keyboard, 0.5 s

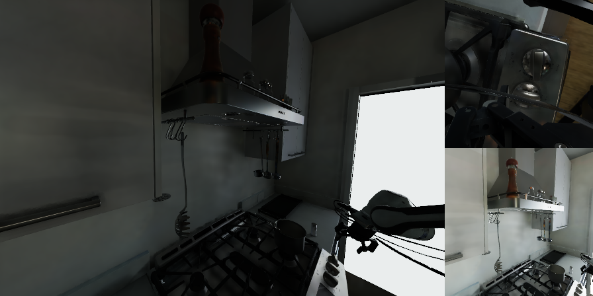R 635 544 658, -26 92 28, 82 36 -45, 87. Camera 677, 0 9 100, 100 -2 0

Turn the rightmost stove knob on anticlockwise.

> d1 x1
